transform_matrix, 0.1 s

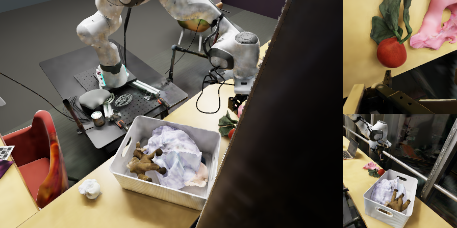R 685 316 196, 15 20 -97, 17 96 23, 87. Camera 964 -311 827, -53 41 -74, 61 79 0
matrix: -0.974 0.168 0.151 0.685 0.197 0.960 0.201 0.316 -0.112 0.226 -0.968 0.196; gripper: 0.087

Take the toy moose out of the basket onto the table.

matrix: -0.994 -0.052 0.095 0.644 -0.039 0.990 0.136 0.218 -0.101 0.132 -0.986 0.223
